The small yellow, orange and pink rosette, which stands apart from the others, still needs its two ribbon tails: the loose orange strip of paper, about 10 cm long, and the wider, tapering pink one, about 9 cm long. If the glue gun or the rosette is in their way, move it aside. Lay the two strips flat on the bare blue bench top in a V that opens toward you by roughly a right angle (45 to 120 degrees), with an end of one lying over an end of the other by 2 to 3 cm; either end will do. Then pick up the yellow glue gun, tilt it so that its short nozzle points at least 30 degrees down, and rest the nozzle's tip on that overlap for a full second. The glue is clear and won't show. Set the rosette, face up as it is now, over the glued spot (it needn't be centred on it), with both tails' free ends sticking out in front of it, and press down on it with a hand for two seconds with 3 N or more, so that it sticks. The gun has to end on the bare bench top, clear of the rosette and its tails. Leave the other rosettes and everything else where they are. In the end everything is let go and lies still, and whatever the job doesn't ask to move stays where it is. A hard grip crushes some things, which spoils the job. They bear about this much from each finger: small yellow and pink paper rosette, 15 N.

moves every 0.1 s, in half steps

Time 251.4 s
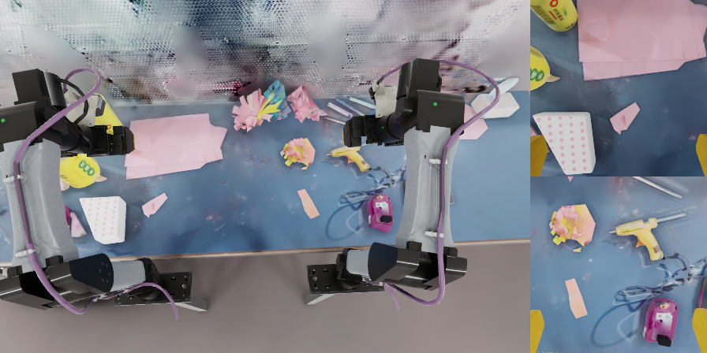C562 R565641355495588548600501509093 L409641348497589546600500507093

R490518497498498500500
R482538495494496500500
R465576487490490497493
R447592482490486497493
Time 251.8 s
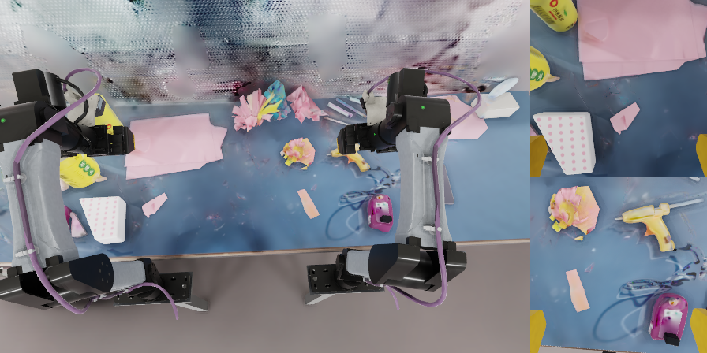C562 R561652353492592539599503514089 L409641348497589546600500507093

R437608479490484495489
R437612485493486493493
R437620491495486492490
R438620493495488492493
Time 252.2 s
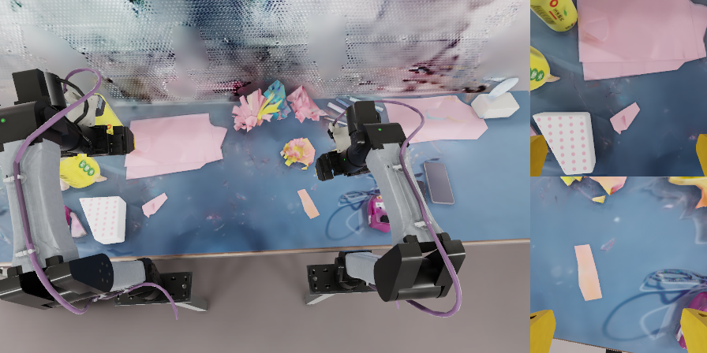C562 R550674347490596526597503526076 L409641348497589546600500507093

R438620495497488492490
R438620499497490492493
R444610503497492492493
R451600506496494494500
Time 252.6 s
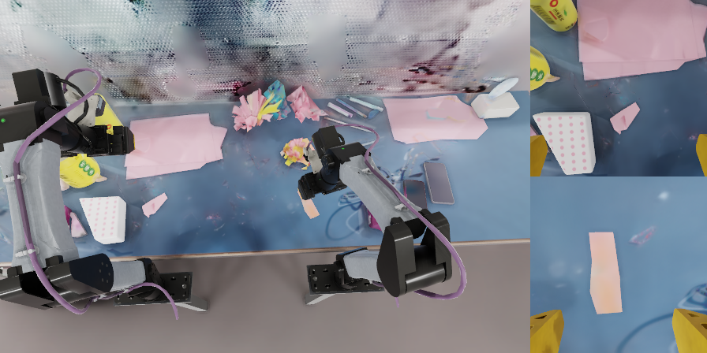C562 R540695343491598517594502535066 L409641348497589546600500507093

R467566511500498494500
R477544512502500496500
R489520513
R495510508
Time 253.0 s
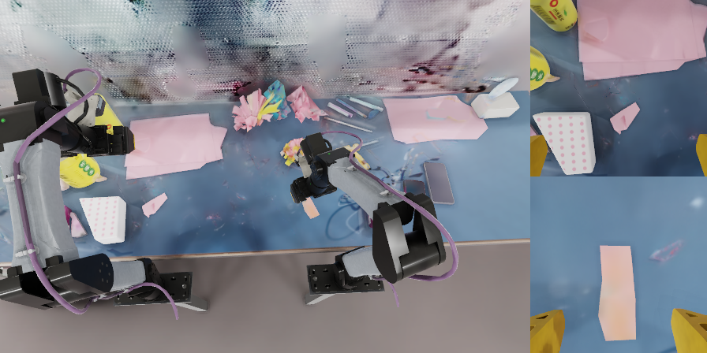C562 R536701344491598516593502536065 L409641348497589546600500507093

R500506502
R502506498
R502506496
R502506494
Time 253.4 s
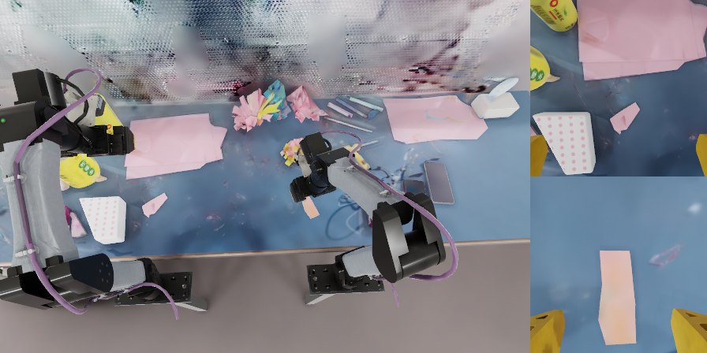C562 R536701345492598518593502536065 L409641348497589546600500507093

R502506494
R504504494
R504504496
R502502496
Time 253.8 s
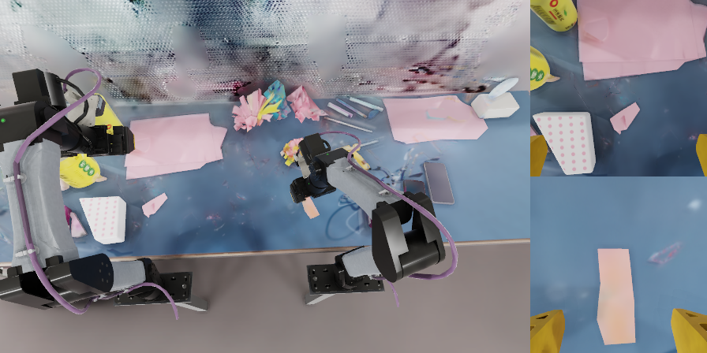C562 R536702344493598517594500535065 L409641348497589546600500507093

hold
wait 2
R501526490488498495500
R500552480479498492500
R502562476475498490500
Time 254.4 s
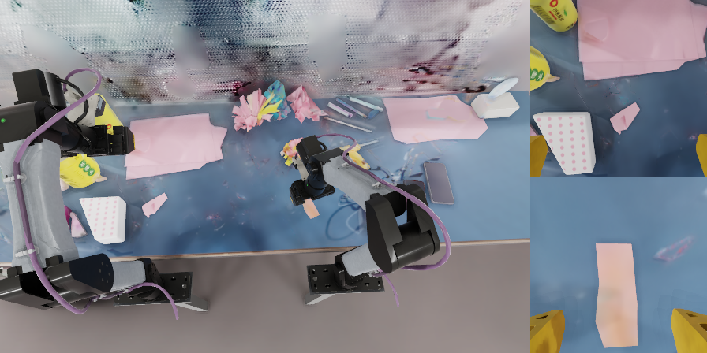C562 R536707342496599510593500536065 L409641348497589546600500507093

R506556478479500492500
R503536490486500495500
R502528496492500497500
R500516500
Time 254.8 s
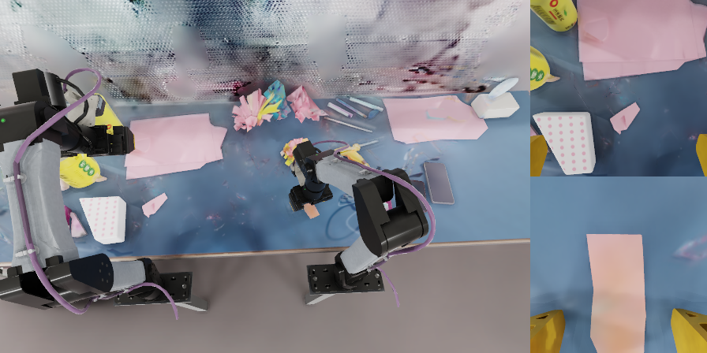C562 R537713340500600502593500536065 L409641348497589546600500507093

R500512500
R502512498
R502512498
R500512498
R500512498
R500512498496500500488
R502512498496500500488
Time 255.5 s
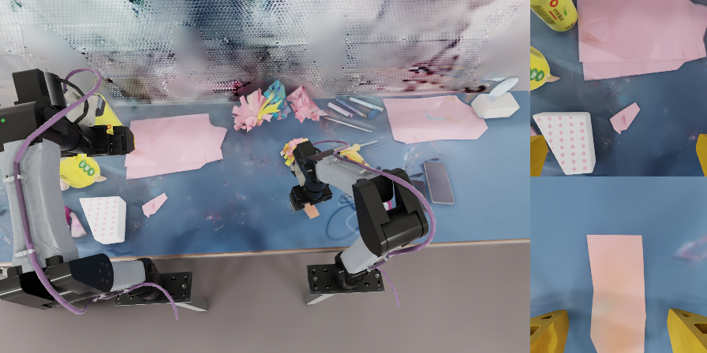C562 R537713340500600502593500536060 L409641348497589546600500507093

R502512498496500500485
R502512496496500500491
R502512496496500500485
R502512494496500500489
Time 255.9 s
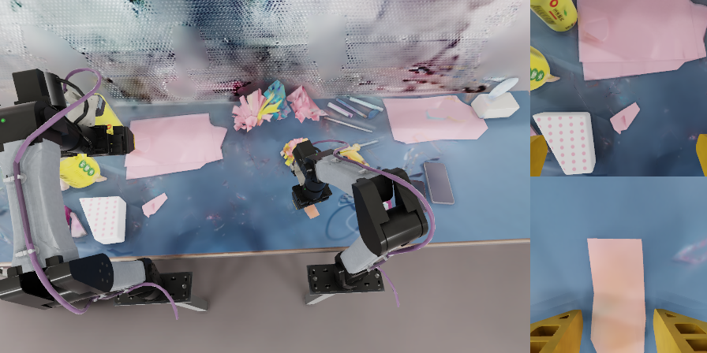C562 R536713341499600502593500536039 L409641348497589546600500507093

R502510494496500500485
R502506494496500500490
R502504496496500500492
R502504494496500500493
R502488496496500500493
R502472496
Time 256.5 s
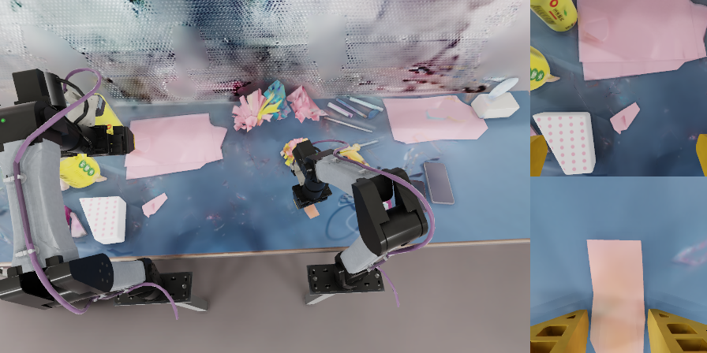C562 R536713341499600502593500536034 L409641348497589546600500507093

R502460496
R502448496
R500452500
R500460498
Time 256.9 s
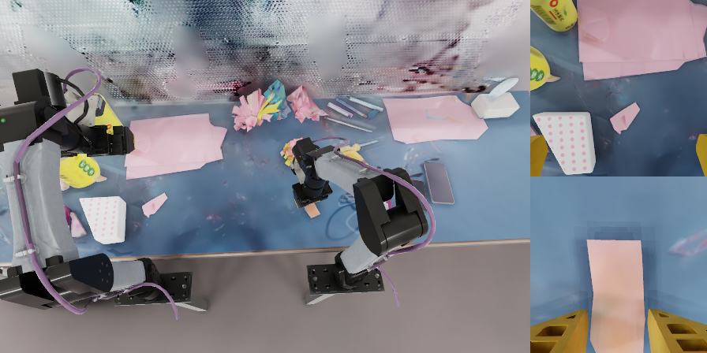C562 R537711340500600500593500536034 L409641348497589546600500507093

R502466498
R500468500
R500468504
R500468504
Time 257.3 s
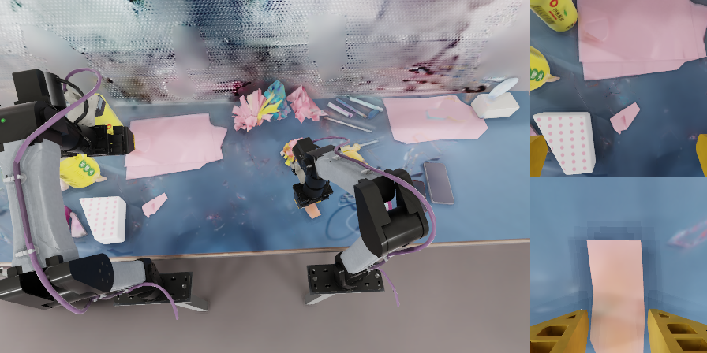C562 R537710339501600499593500536034 L409641348497589546600500507093

R498472506
R500484502
R500496498
hold
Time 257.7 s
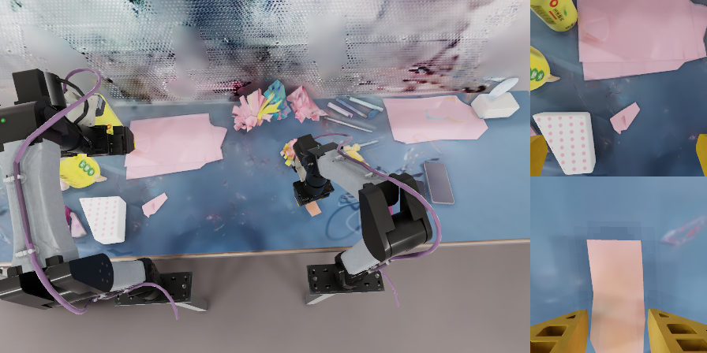C562 R537706340500600501593500536034 L409641348497589546600500507093

hold
hold
hold
R473482512508500505490
R448466524513500509490
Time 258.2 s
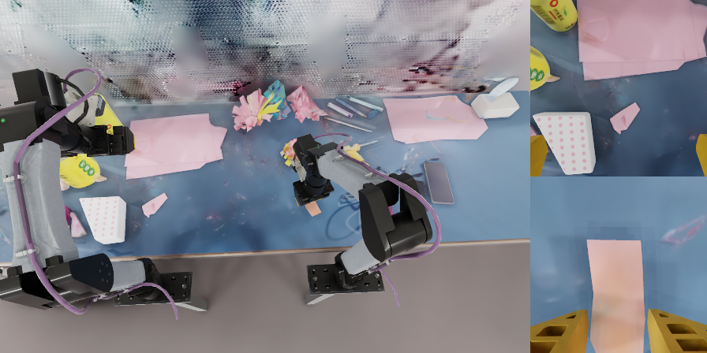C562 R536706341500600502593500536034 L409641348497589546600500507093

R407452537519490512490
R376448542521482512490
R354468538513468509490
R349494534504458502490
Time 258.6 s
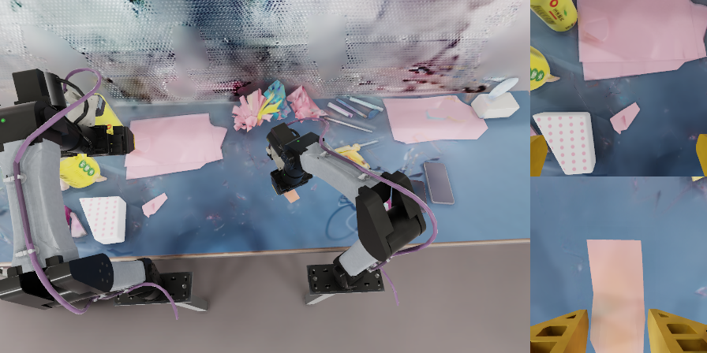C562 R515696348491599513587501549034 L409641348497589546600500507093

R349518528498450496490
R350522524498442494490
R376540516495448490490
R403560508489454487490
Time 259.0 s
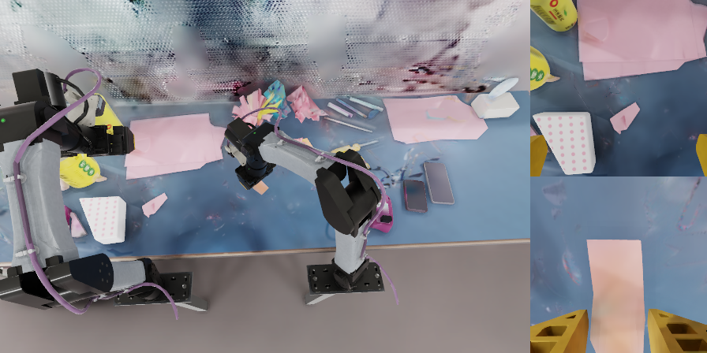C562 R491697353489599511571500570034 L409641348497589546600500507093

R456580494484470481490
R491586485482482480490
R507572483483490483490
R505556486487492487490
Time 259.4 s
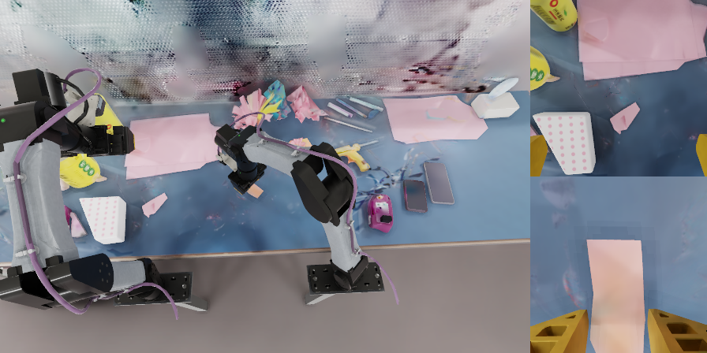C562 R489707353496600504565499576034 L409641348497589546600500507093

R501542488491494491490
R499532492495494494490
R496524494496494496490
R496524494496496496490
R496524494496496496490
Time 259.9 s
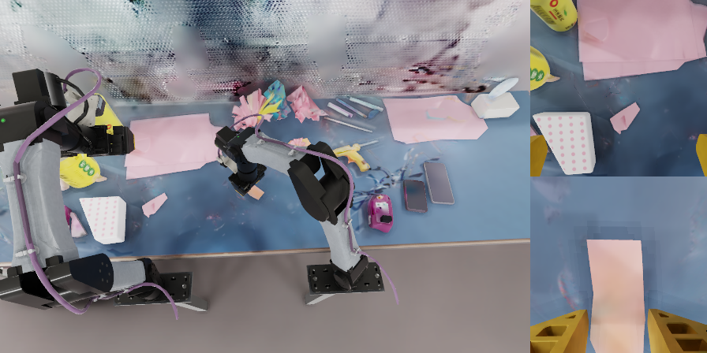C562 R489708352498600502565500576034 L409641348497589546600500507093

R496524494494496496490
R496522494496496498490
R496514496
R496504498
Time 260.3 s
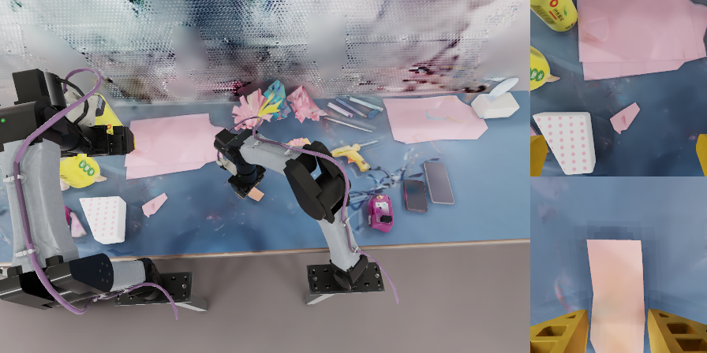C562 R489711352500600501564500577034 L409641348497589546600500507093

hold
hold
hold
R500502500500500500529 L500524498496510502500
R500502500500500500529 L502548496490520503500
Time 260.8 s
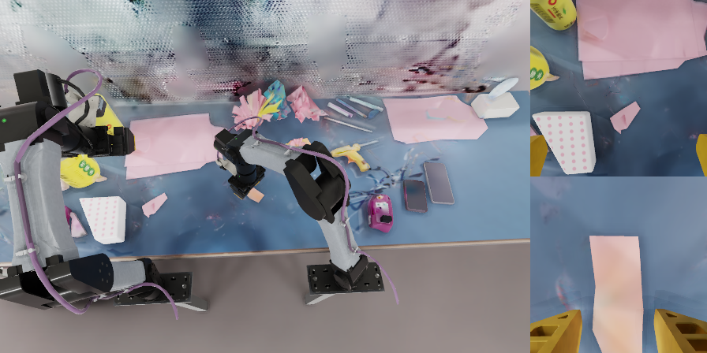C562 R489711352500600501563500577052 L409643347498590544600500506093

R496468506507500507519 L505596492481540509494
R491432511515500515500 L505622490479556512494
R524398522518486522500 L505644490481570516492
R558366533522474528500 L504644494484580521495
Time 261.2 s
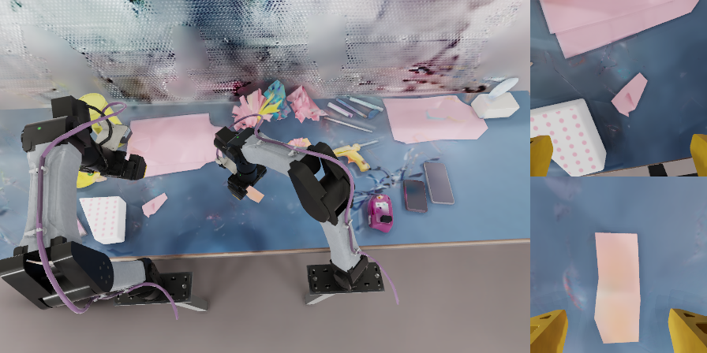C562 R489705352495600504560500580062 L410667343503597525598502481085

R607370541518458526500 L504644500490586525494
R647394546513450519500 L502644504492588527500
R662426533505442510500 L497638508495584532494
R657442517500434506500 L495630512495578532500
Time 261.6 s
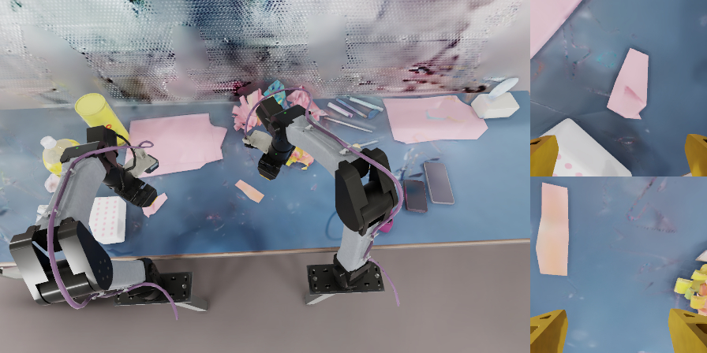C562 R511690363484598510545498589062 L411692339502599514582506444077

R616450501498440506500 L491590517502560528500
R583454493500448506500 L490556521504544522500
R541456487501464508500 L490524521507528515500
R515458487503476508500 L493510513505518508500
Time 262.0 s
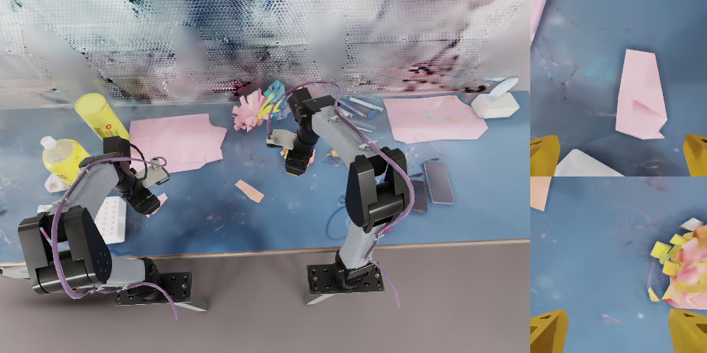C562 R524688364482598503524501597062 L410701341496599516568514428077

R505462488505488508500 L498506504502510506500
R505464492505496506500 L500506498498508504500
R506464495505500506500 L500504494498506502500
R506464495505500506500 L502504494496504502500
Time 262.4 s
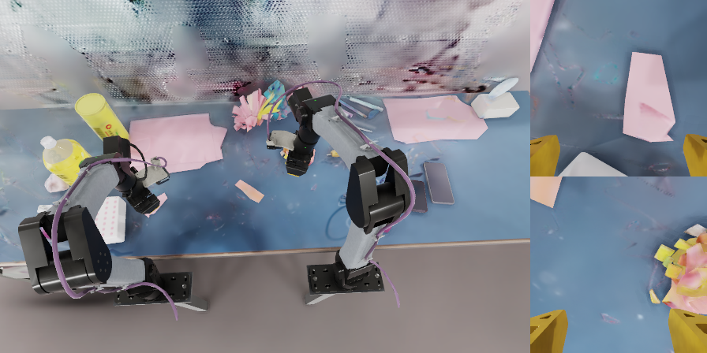C562 R524687363481598502520502598062 L410701342495598517566516427076

R506468496506502504500 L502504494
R504480498 L502504494
R502494500 L500504496
L500502496
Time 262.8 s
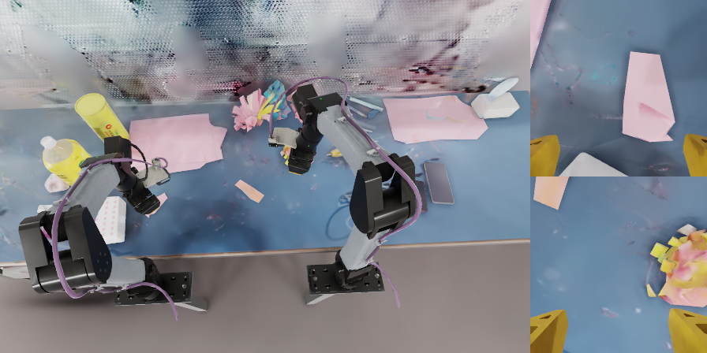C562 R525683363479598505520499598062 L410702342495598517565516426076

hold
hold
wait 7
L503526488490500497500
L506552478478500494500
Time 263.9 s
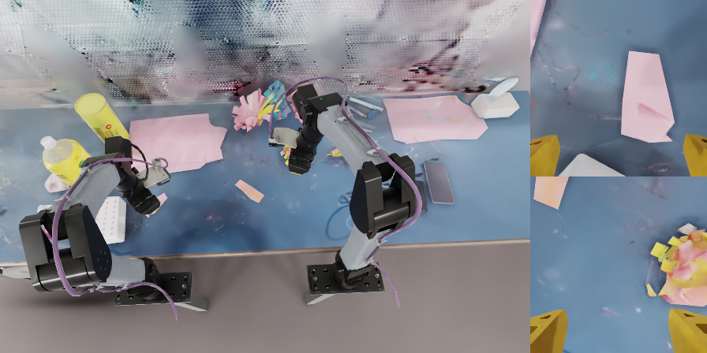C562 R525683363479598505520499598062 L410702342495599516565515426076

L506564472474500494500
L504560476476500494500
L501540488486500497500
L500530496492500497500
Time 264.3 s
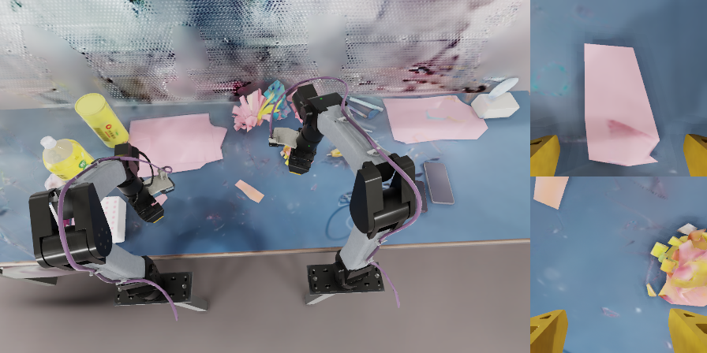C562 R525683363479598505520499598062 L411713337498600500565501424076

L500518500
L498510500
L500510500
L500510500
L498510500
L500510500
L500510500500500500489
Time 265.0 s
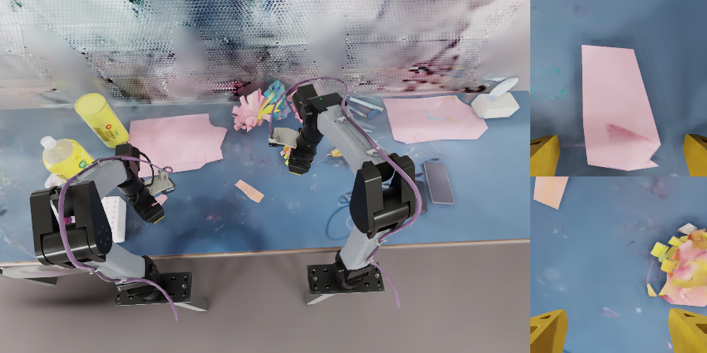C562 R525683363479598505520499598062 L411713337498600499565501424076

L500510500500500500489
L500510498498500498484
L500510498498500498489
L500510496498500498484
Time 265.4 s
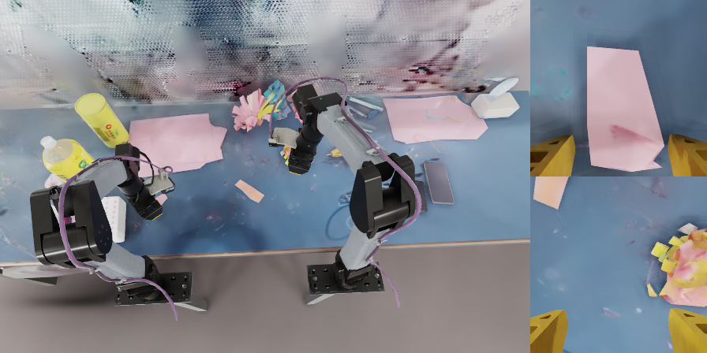C562 R525683363479598505520500598062 L411713338498600500565501424054

L500508496498500498489
L500508496498500498485
L500508496498500500489
L500508496498500498490
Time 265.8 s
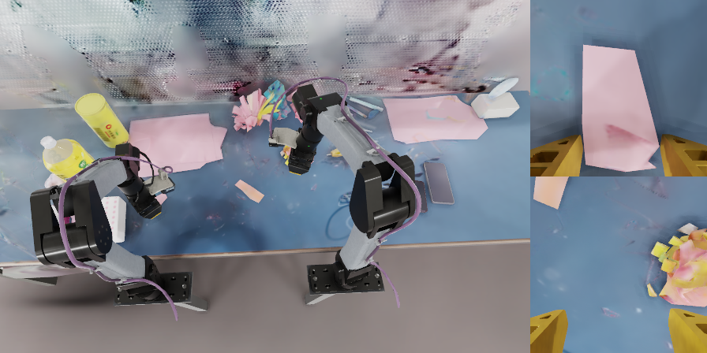C562 R525683363479598505520500598062 L411713338498600500565501424046

L500508496498500498490
L500492496498500500490
L500476496
L500464496
L500450496
L500452500
L500458502
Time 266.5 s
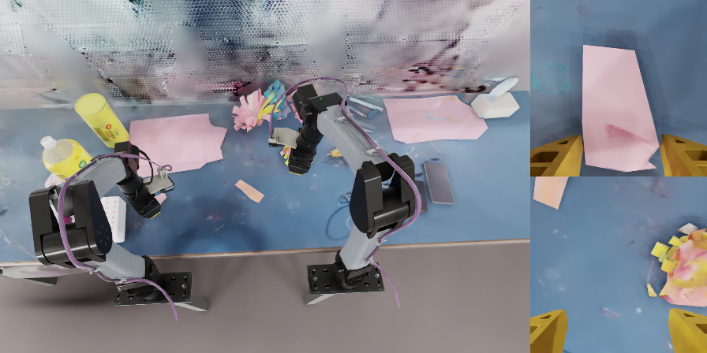C562 R525683363479598505520500598062 L411711337498600497565499424046

L500464500
L500466502
L500468504
L498468506
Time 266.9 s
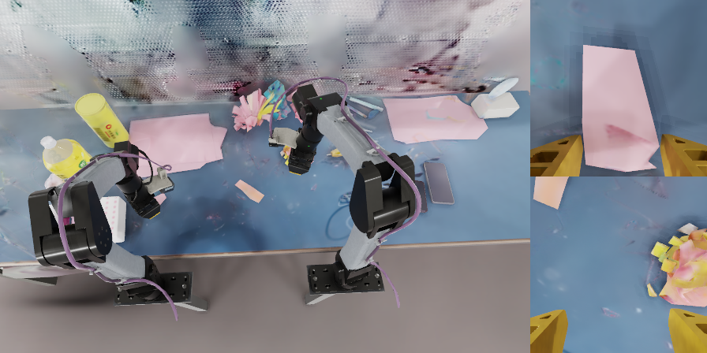C562 R525683363479598505520500598062 L411711336499600496565498424046

L500472506
L500484504
L500496498
hold
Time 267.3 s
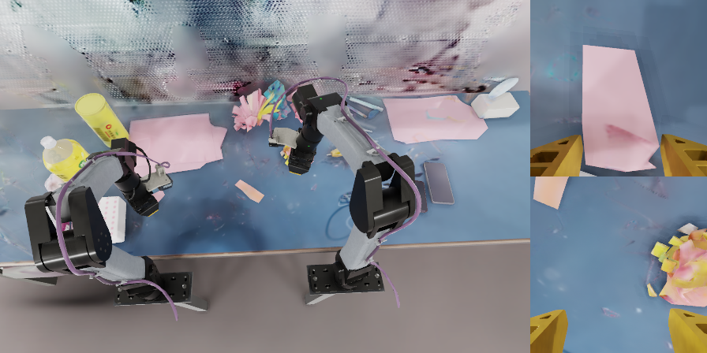C562 R525683363479598505520500598062 L411707337498600499565501424046

hold
hold
hold
L523482512510500499490
L548462522518500499490
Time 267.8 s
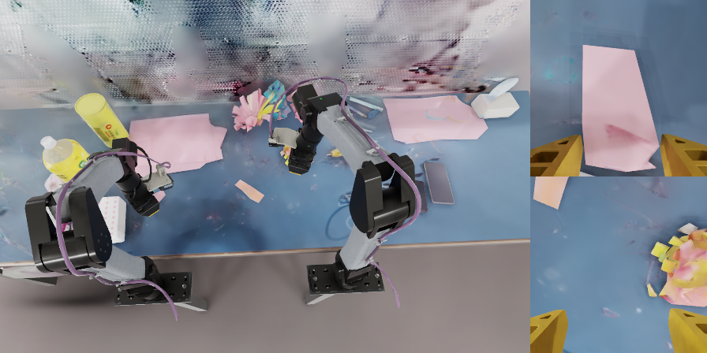C562 R525683363479598505520500598062 L413706338498600500564502423046

L590452531524496498490
L618450536524490496490
L638468535515482491490
L642486532507474491490
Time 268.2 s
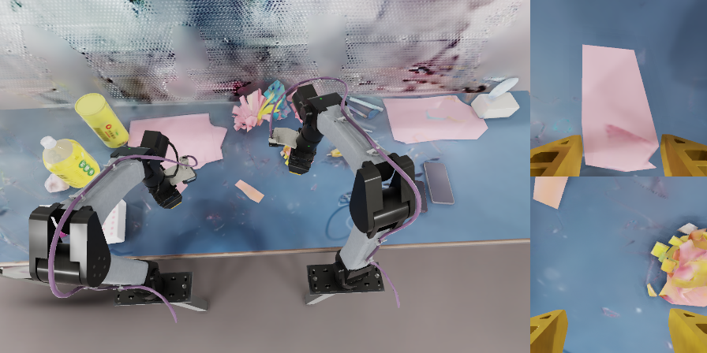C562 R525683363479598505520500598062 L433698343500599512560510421046

L644496532501468488490
L644508530495466490490
L644512532495466490490
L646512532497468490490
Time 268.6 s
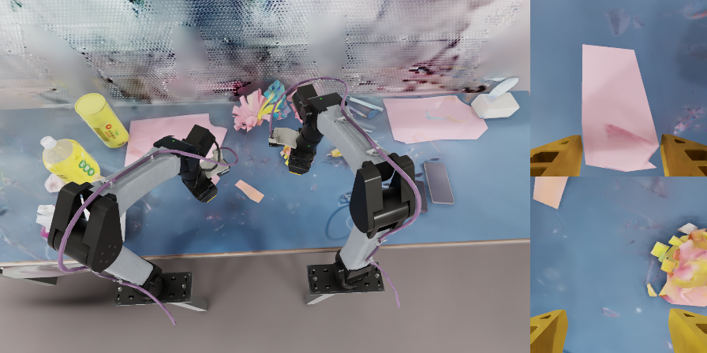C562 R525683363479598505520500598062 L456698346503599512565507424046

L616534523490470495490
L589556515486472501490
L542572505481476507490
L514574499481482511490
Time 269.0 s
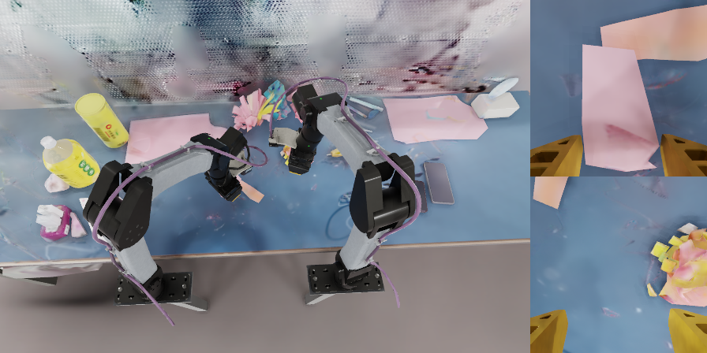C562 R525683363479598505520500598062 L472703348502600506571503429046

L500558498485488509490
L500546502490492505490
L502530502494494504490
L502522504496494502490
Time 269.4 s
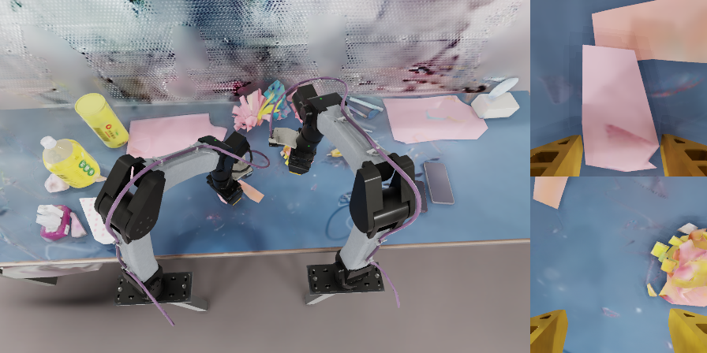C562 R525683363479598505520500598062 L472709347498600500573502432046

L504518506498494502490
L504516504
L502518504
L502518502
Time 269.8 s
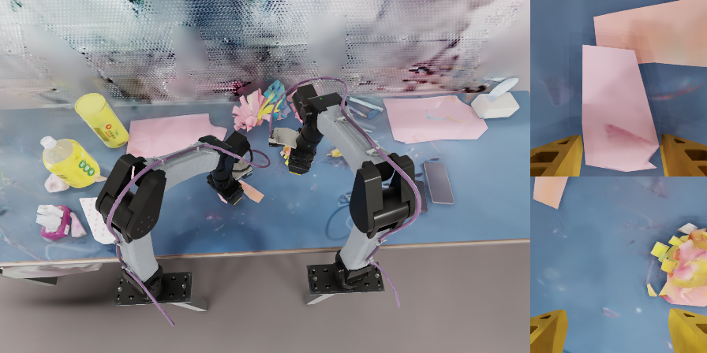C562 R525683363479598505520500598062 L472709347498600500574502432046

L502516502
L504508504
L504502506
L504500506
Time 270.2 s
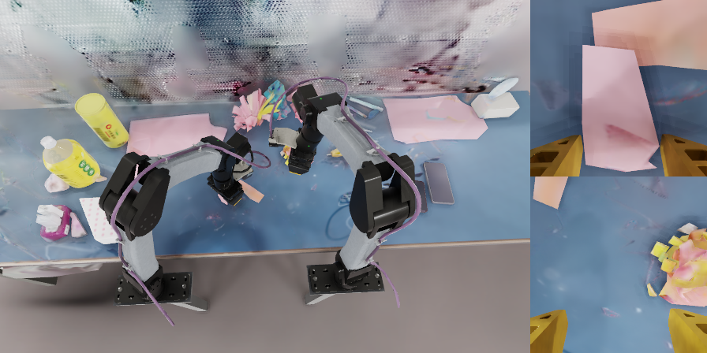C562 R525683363479598505520500598062 L472711347497600498575502433046

L504500504
L502502504
L502502504
hold
hold
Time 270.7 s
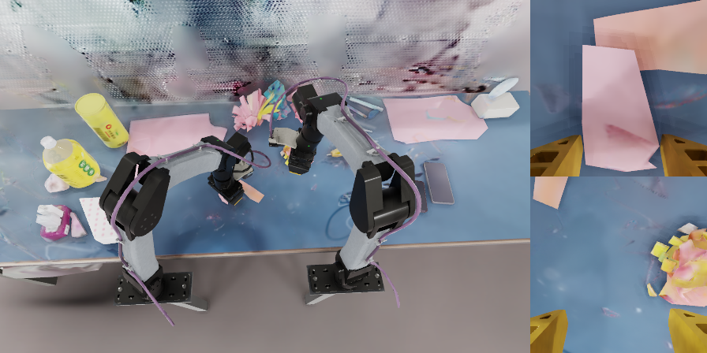C562 R525683363479598505520500598062 L472711348497600499575502434046

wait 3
L500488502502500496490
L502476504506500495490
L509476509506502495490
L515478513506502495490
L513484511504502496490
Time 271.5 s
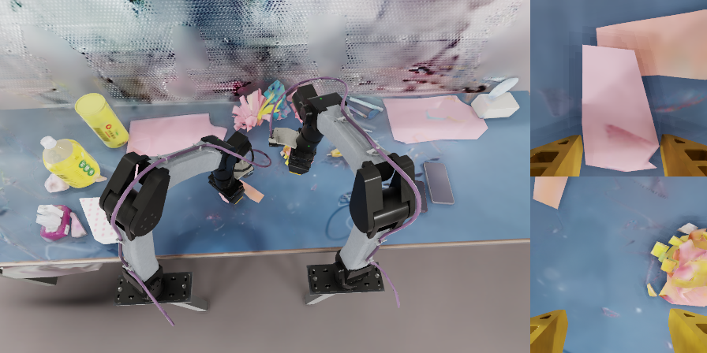C562 R525683363479598505520500598062 L473711349498600501575502434046

L510494505500502498490
L502506496496502502490
L499514492494500504490
L500510494
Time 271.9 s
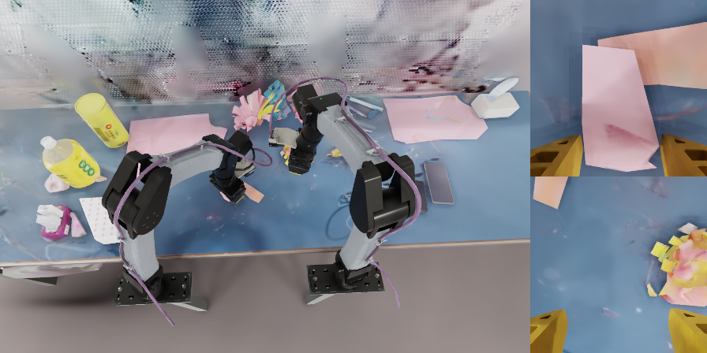C562 R525683363479598505520500598062 L473712349498600500575502434046

L500502494
L502498496
L502496496
L502496496
L502496496
L500496494
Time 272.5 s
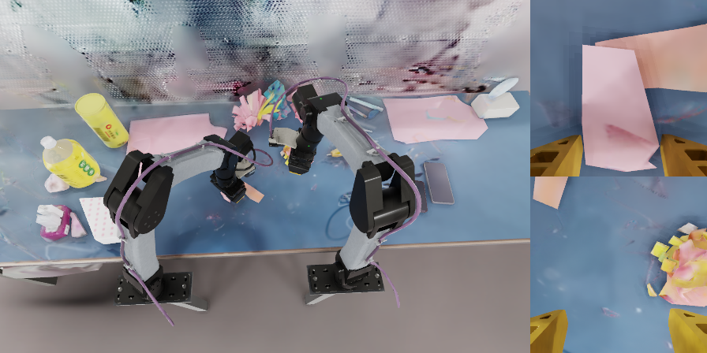C562 R525683363479598505520500598062 L474712350498600500575502433046

L498498494
L496498494
L496498494
L496498494
L498498496
hold
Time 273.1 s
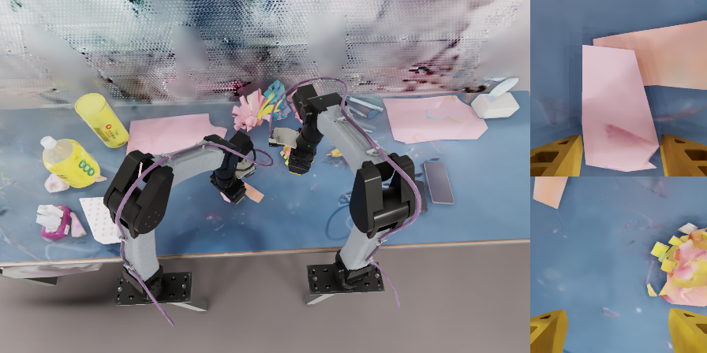C562 R525683363479598505520500598062 L474712349497600499575502433046

hold
hold
hold
hold
R521508514500492500500 L502498500500500498529
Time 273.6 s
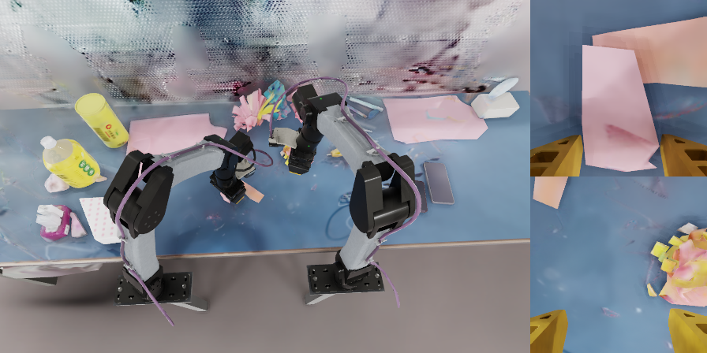C562 R525683363479598505520500598062 L473712349497600499575502434046

R542514527502484500500 L502500500500502498529
R580528555506470500500 L504470506509500493519
R604534577512456501500 L507440511517502487500
R619536594518444503492 L489400509530500478500
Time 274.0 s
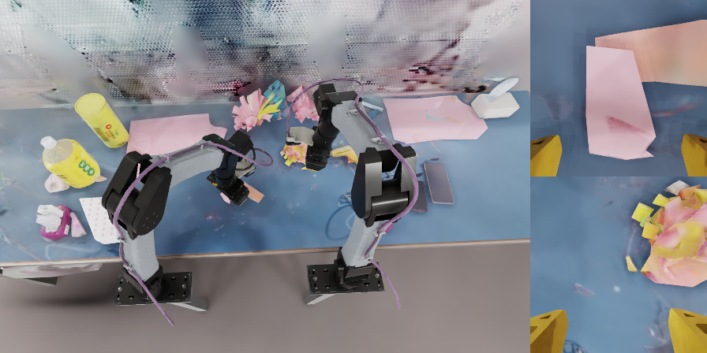C562 R541690370481598502513500599060 L474709349499600502575502434074

R620534602520436506492 L470370504538500471500
R609530597521434508493 L427378484539498469500
R599528590519434508500 L396402476535498469500
R567516564515444507500 L378424468530500470500
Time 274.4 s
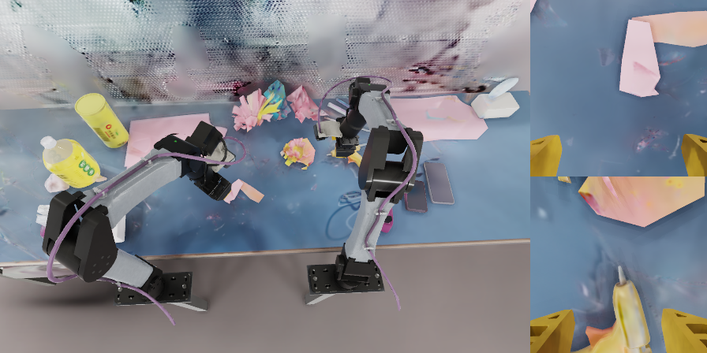C562 R562697386480598505490493599053 L461689346513597521579502438074

R541508543511454507500 L382430466532504473500
R509496515505466506500 L396432468532508473500
R490490501503476508500 L405438464530512476500
R485490493499484508500 L434458469522516482500
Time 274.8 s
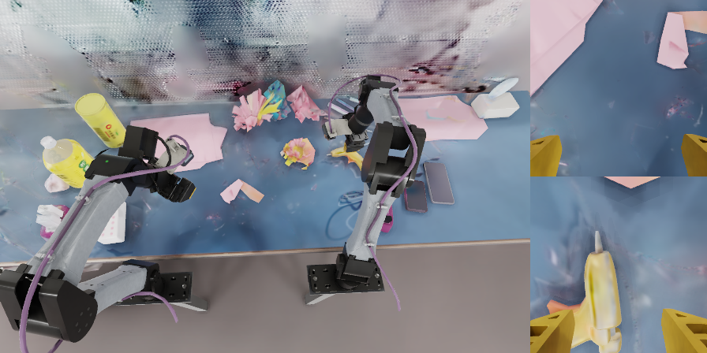C562 R567699391479598507477488597053 L441676342523590538583502444074

R483490491497490508500 L462476473513518487500
R485492491497492508500 L492496479507520491500
R485492491495494508500 L505502486505518492500
R487492491496496506500 L506502495506512495500
